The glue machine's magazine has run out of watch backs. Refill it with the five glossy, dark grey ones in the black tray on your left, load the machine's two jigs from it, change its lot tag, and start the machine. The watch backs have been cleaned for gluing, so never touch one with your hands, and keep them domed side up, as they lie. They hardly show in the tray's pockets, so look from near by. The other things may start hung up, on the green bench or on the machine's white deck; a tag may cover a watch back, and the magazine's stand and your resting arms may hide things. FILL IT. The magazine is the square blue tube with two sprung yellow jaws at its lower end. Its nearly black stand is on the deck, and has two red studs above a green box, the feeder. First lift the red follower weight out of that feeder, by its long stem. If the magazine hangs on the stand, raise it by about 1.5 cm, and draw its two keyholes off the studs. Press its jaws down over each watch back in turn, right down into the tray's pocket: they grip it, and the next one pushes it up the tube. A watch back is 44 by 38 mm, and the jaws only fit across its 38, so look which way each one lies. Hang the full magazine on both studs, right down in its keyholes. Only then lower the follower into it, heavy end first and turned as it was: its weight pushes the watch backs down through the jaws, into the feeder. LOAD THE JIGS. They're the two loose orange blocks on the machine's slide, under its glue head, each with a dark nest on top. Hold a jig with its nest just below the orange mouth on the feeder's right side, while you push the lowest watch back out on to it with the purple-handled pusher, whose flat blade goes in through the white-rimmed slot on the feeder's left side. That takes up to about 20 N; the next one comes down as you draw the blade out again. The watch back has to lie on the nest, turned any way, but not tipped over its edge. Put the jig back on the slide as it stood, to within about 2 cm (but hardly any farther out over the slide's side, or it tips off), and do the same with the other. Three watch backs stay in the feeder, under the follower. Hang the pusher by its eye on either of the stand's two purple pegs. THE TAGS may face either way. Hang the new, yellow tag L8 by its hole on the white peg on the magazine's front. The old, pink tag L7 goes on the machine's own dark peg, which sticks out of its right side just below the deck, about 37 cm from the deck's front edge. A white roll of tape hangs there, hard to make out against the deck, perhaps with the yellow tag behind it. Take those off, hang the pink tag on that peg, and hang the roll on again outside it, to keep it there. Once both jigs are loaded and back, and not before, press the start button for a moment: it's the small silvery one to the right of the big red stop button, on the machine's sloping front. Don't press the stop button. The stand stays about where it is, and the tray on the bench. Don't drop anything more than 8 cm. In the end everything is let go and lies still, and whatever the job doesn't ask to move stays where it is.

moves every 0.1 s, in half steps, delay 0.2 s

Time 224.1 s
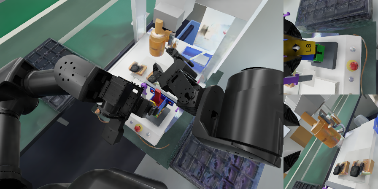C564 R518595332479544587436562454046e598548240 L511631301541588524421521558033e407597297

hold
hold
hold
hold
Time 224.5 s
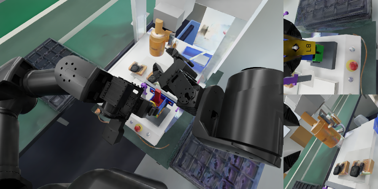C564 R518595332479544587436562454046e598548240 L511632301541588524422521558033e406596297

L500500500500500500514
L500500500500500500514
L500500500500500500511
L500500500500500500505
hold
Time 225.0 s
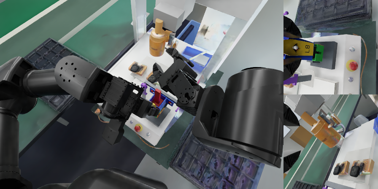C564 R518595332479544587436562454046e598548240 L511632301541588524422521558042e406596297

hold
hold
L495490496
L489480495
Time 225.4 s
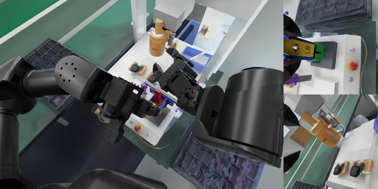C564 R518595332479544587436562454046e598548240 L511632301541588524422521558045e406596297

L488472494
L488470494
L488470494
L488472497
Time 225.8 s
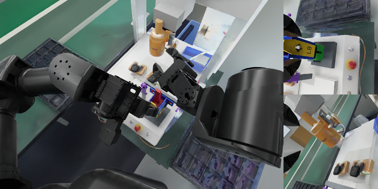C564 R518595332479544587436562454046e598548240 L509629300541588523421521558045e405595297

L490476497
L494486499e492482499
L497494500e494486499
hold
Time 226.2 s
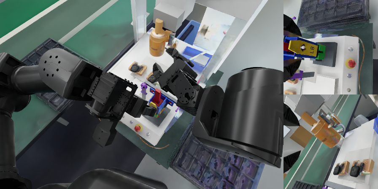C564 R518595332479544587436562454046e598548240 L507623299541588524422521558045e403592296

hold
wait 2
L500530483500510507500e507508503
L494582447503528518500e518522504
L491596435501534519500e520528503
